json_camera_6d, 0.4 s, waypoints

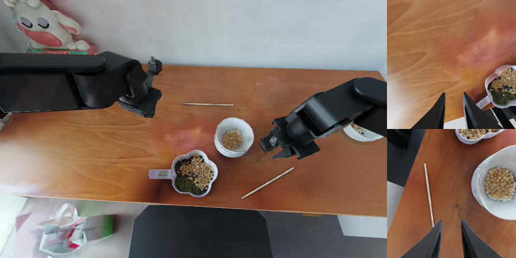R 213 61 462, -24 55 80, -38 -81 44, 25. L -128 -47 485, 6 37 92, 90 37 -21, 23. Base. Camera 567, 0 -49 -87
{"right": {"position": [0.213, 0.061, 0.462], "rotation": [-0.894, 0.198, -0.401, -0.379, -0.812, 0.444], "gripper": 0.025}, "left": {"position": [-0.128, -0.047, 0.485], "rotation": [0.422, -0.850, 0.315, 0.904, 0.370, -0.213], "gripper": 0.023}, "base": [0.000, 0.000, 0.000]}

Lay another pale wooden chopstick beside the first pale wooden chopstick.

{"right": {"position": [0.231, 0.115, 0.473], "rotation": [-0.860, 0.247, -0.447, -0.450, -0.781, 0.433], "gripper": 0.026}, "left": {"position": [-0.128, -0.047, 0.485], "rotation": [0.422, -0.850, 0.315, 0.904, 0.370, -0.213], "gripper": 0.024}, "base": [0.000, 0.000, 0.000]}
